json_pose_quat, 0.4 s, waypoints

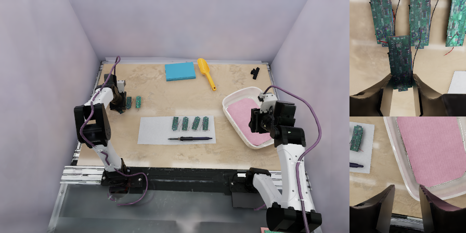R 229 -296 212, 68 13 -72, 19 -98 0, 39. L 367 367 57, 33 4 -94, 6 -100 -2, 29. Camera -163 24 977, 47 4 -88, 5 -100 -2
{"right": {"position": [0.229, -0.296, 0.212], "rotation": [0.036, -0.924, -0.087, -0.371], "gripper": 0.039}, "left": {"position": [0.367, 0.367, 0.057], "rotation": [0.014, -0.985, -0.030, -0.169], "gripper": 0.029}}

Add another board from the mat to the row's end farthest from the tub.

{"right": {"gripper": 0.040}, "left": {"position": [0.423, 0.456, 0.053], "rotation": [0.019, -0.974, -0.045, -0.221], "gripper": 0.014}}
